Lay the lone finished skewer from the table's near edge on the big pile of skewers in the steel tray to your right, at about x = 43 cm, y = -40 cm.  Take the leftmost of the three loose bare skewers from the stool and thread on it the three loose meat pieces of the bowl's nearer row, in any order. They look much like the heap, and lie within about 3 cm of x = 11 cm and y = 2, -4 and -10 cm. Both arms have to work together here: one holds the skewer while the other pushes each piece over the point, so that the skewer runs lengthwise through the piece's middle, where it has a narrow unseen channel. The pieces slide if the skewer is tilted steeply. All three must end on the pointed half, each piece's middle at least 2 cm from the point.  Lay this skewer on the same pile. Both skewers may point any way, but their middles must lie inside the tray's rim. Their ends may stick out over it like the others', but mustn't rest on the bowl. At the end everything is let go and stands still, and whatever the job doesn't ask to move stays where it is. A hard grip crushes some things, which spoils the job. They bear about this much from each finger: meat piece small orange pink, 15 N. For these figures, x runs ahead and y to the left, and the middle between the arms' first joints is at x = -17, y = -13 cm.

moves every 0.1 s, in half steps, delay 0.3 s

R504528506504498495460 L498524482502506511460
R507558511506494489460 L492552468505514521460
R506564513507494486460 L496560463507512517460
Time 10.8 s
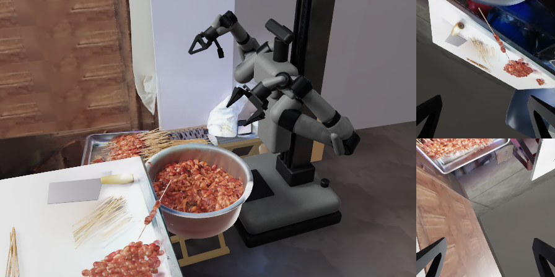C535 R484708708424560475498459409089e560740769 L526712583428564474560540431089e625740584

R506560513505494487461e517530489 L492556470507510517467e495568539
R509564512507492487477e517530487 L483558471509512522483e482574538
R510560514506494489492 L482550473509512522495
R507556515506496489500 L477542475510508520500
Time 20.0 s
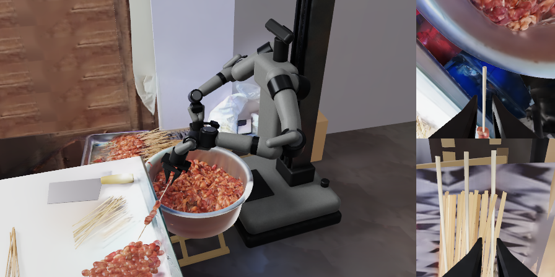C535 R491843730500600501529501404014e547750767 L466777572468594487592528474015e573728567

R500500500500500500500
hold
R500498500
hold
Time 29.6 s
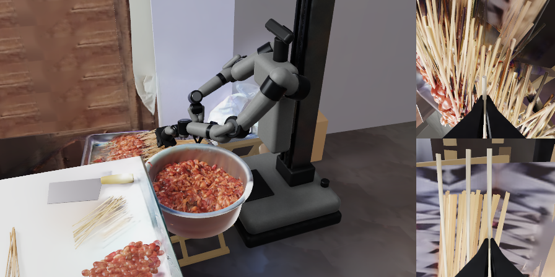C535 R491844730499600502530502405002e547750767 L444822695455583534545553428002e531749625

hold
L500500500500500500519
L500500500500500500519
L501500498500500500514
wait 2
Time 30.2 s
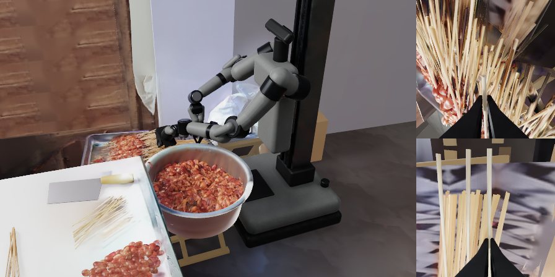C535 R491844730499600502530502405002e547750767 L444821695455583534544554428012e531750625

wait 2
L500496500
L500492500
L503464492
L505438487
L502428471
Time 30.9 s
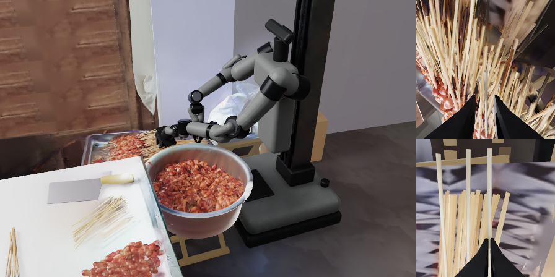C535 R491844730499600502530502405002e547750767 L444821696455582534544554428019e531749624

L501458473
L508462471495498496500
L518452468494498494500
L516434465493498495500
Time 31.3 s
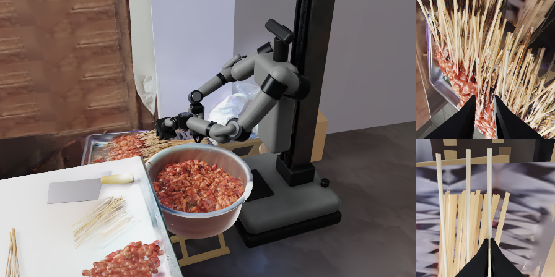C535 R491844730499600502530502405002e547750767 L445808695455581537543556429019e532748617

L509454475495498496500e507492473
L518462472493498491500e507494473
L533460465490498486500
L541450461489500483500
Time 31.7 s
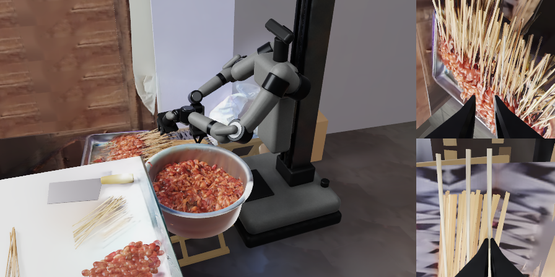C535 R491844730499600502530502405002e547750767 L448798692457583535544553427019e533745610

L523462472491500490500
R520494503 L521470463493496491511
R538488507499500497498 L540476453492494487511
R549488513 L550472443488494485507
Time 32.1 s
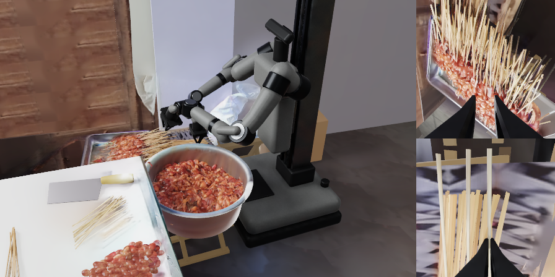C535 R491844730499600502530502405002e548750767 L454790687464588531547546424019e535743604

R533492514 L529480459491496490500
R542486506505492493498 L530490456493494491500e521498471
R552476497506488489498 L544496446494492487500e530498462
R556470492506486489498 L554498436493490485500
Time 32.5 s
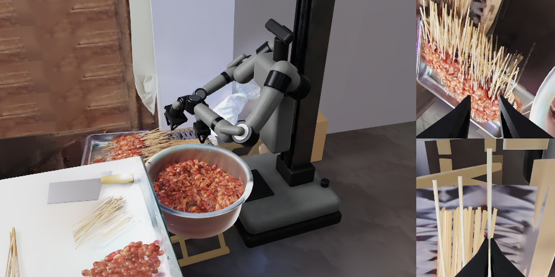C535 R497842730500600498529498404002e553750769 L462785680471592526552538423029e537740597

R539482499506490494498e527508497 L535504453493492489500
R537480498506490496498e524506498 L535506455493492491500
R548472491505486491498 L546506448493490489500
R558468486504484489498 L555506439494488487500
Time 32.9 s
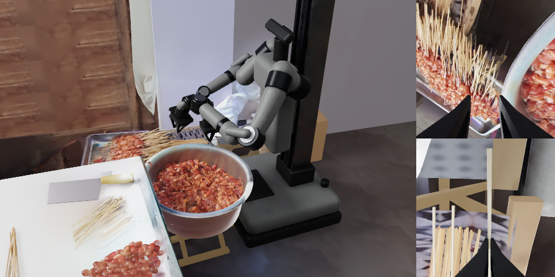C535 R507838728507600500535498407002e558750769 L469783670475595521557532424029e542738590

R537482498506488494498 L536510451493490489500e525468466
R520470498505488498498 L539512454493492489500e524464468
R513450494503484499498 L544506446493492491500
R515440488501482498498 L548502436494488492500
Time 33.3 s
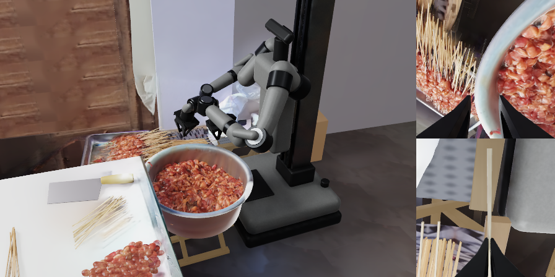C535 R517833725514599501542495409002e562750769 L476783661479596517563526427029e548736584

R512464496503488499498 L531504454496490492500
R493464495501492504498 L534508457494492492500
R477450492497494508498 L545512450495490490500e535458474
R473440486495494509498 L555512441496488488500e542450470
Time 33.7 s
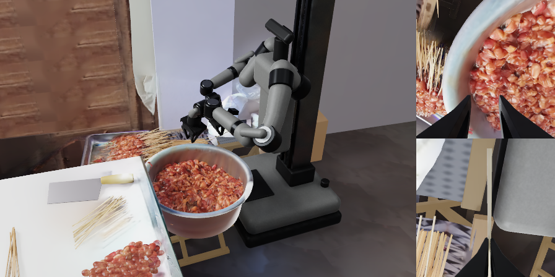C535 R521824721516599501549493413002e562748771 L485785652484598512568520429029e555730577

R480462495498496506498 L532508452494490494500
R473478497497502509498 L528510457495490496500
R463482498493510513498 L534516452496488494500
R454476492490514516498 L546524440494486492500e543462481
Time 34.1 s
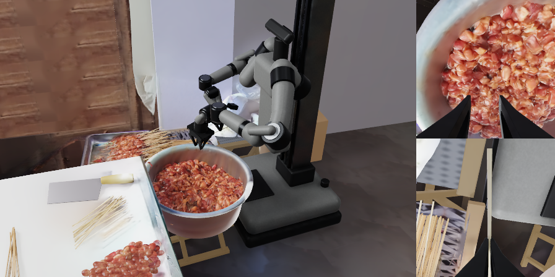C535 R518815718514599497550490414002e562747771 L493787642490599509573513433029e561724573

R468484495492510510498 L530520456496488494500e527466488
R467484497492512512498e514526484 L529520459498488495500
R461482495491514514498e517532481 L525524452497486497500
R458480492491516514498 L538534439496484494500
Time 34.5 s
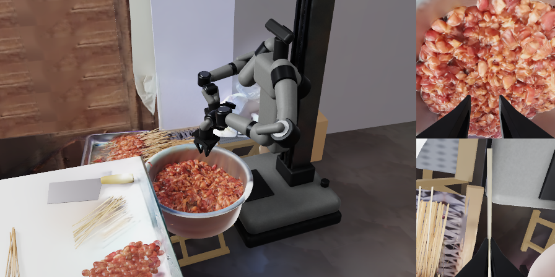C535 R513811716509599490546487412002e563749769 L500791634493600505578508438029e568719570

R472486496495510509498 L532528458498488495500
R469486498492512510498 L528530461498488495500
R462484493490516511498 L526536456497486497500
R458482492489516513498 L535544449498484495500
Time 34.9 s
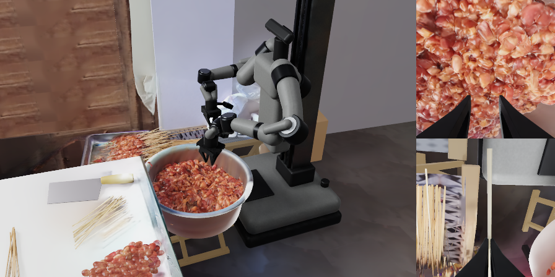C535 R507808714500598483539484409002e566754766 L505796625495600503583506444029e574716568

R470488496492512510498 L529534459498486495500e515484499
R483494500496506505498 L521528463497488497500e509484499
R493498502 L516520467497490497500
R494498504 L512518466496490499500
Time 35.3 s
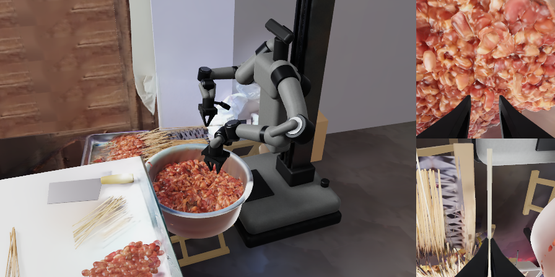C535 R501805712492597476532480407002e568758764 L510802618497600503587504450029e578714567

R496500505 L514518471499490497500
R496500505 L512516477499492497500
R496500505 L513516481499494497500
R497500503 L512512485
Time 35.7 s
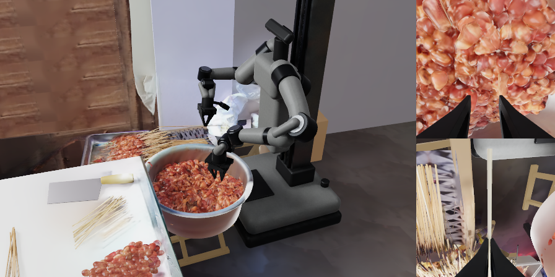C535 R500804712490596475531479407002e568759763 L513806613498600501589502454029e580713567

L512510485499494497500
L510512484499494497500
L510512484
L508510488
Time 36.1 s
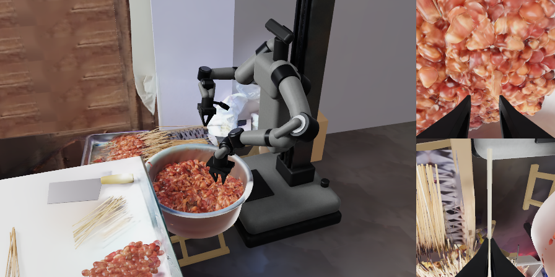C535 R500804712490596475531479407002e568759763 L515808610499600501590502457029e581713567

L507506492
L506504496e495492502
L504504495e495492502
L500498494
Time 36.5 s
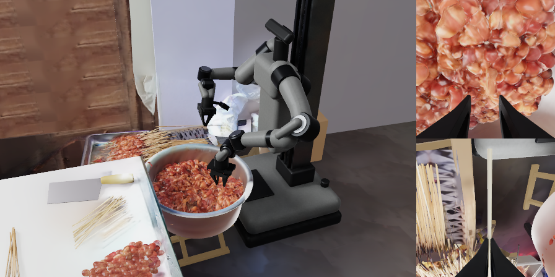C535 R500804712490596475531479407002e568759763 L515810608499600500591501458029e582712567

L495494496
hold
hold
hold
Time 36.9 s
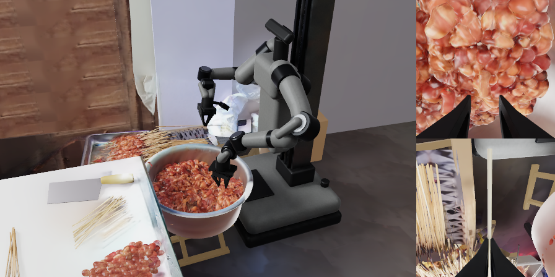C535 R500804712490596475531479407002e568759763 L517811607500600500591500459029e582712567

hold
hold
hold
hold
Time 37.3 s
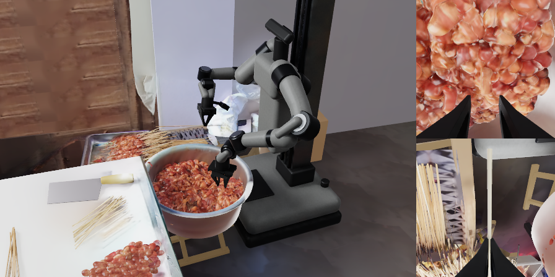C535 R500804712490596475531479407002e568759762 L517810607500600500591500459029e582711567

hold
R498500499e497498501
R494498492e493500502
R490496482496498499498e483500500
R484496473494496500498e475502500
R477494469493494502498e468502500
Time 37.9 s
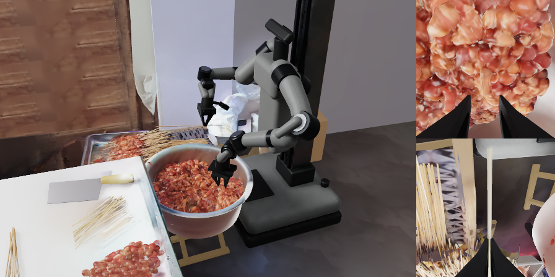C535 R499805712490596475531479407002e568759762 L517810607500600500591500459029e582711567

R475490457491492501498e458502500
R471486450489492500498e449500499
R468484446489490500498e443496499
R467482442489488500498e437494497
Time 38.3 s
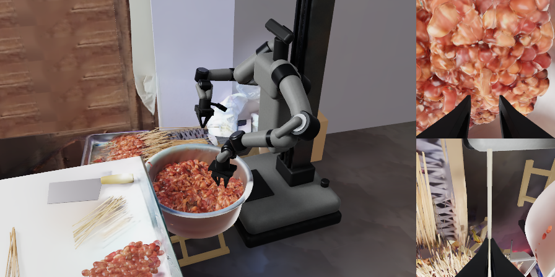C535 R496804706490595471534476409002e563760762 L517810607500600500591500459029e582711567

R469478438489486500498e434490496
R470474434491484501498e430484495
R473470433493484502498e428478494
R476468435493484502498e428472494
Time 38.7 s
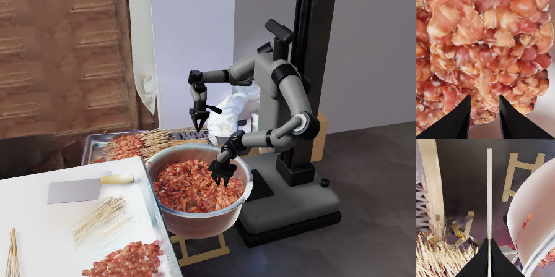C535 R491801695493593463540468414002e552760761 L517810607500600500591500459029e582711567

R482468436495482502498e429466492
R488470438497480501498e429460492
R493470442499480502498e429454490
R496470450502480505498e436446490
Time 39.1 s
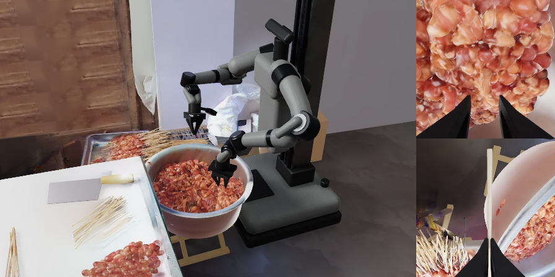C535 R487796681498590457550464422002e538756760 L517810607500600500591500459029e582711567

R502472458504480506498e439440492
R507476467505482504498e446436492
R509482475507482505498e450432491
R512486483511482506498e457428489
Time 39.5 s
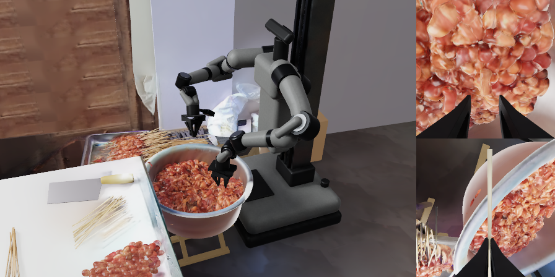C535 R488791669504590457562464430002e525747757 L517810607500600500591500459029e582711567

R513488494513484507498e463424489
R514490503513486507498e471424492
R514496513514486507498e479422493
R515498522515488505498e486424493
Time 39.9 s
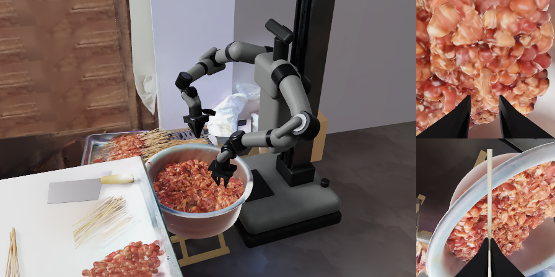C535 R492789663508593464572470438002e516734755 L517810607500600500591500459029e582711567

R511498529514490507498e493426495
R508502537516492508498e499428497
R511504542516492508498e503430497
R507502547514494507498e509434499
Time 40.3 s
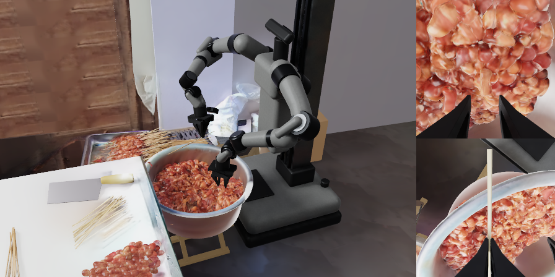C535 R497789666508596474580478444002e511720753 L517810607500600500591500459029e582711567

R504500548513496507498e515438501
R504502550513496507498e516444502
R504502550513496507498e517450500
R502502547511498506498e518456502
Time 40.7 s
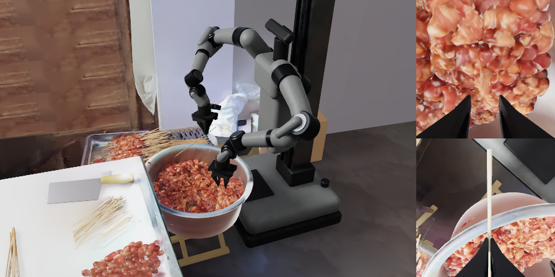C535 R501791674506599486584488447002e512707753 L517810607500600500591500459029e582711567

R501502545509500505498e518462502
R503502541509500505498e518466502
R501500534508500503498e516472502
R501498528506500502498e514478503
